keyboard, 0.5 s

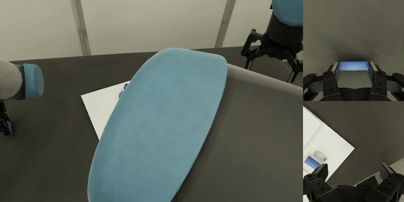R 279 448 515, 0 100 0, 91 0 -42, 85. L -427 670 538, 1 100 0, 42 -1 -91, 45. Camera 700, 1 72 69, 100 -1 0

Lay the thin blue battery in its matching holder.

L> d80 r47 s2 x11
